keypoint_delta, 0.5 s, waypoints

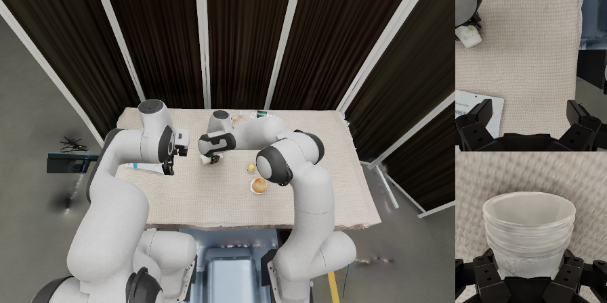R -68 1112 636, -18 98 -9, 45 0 -89, 61. L -193 831 445, 2 100 -1, -3 -1 -100, 85. Camera 1134, 2 86 52, 100 -3 0

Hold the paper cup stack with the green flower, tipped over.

R503466500493498499500501502 L499503503508499500508499500
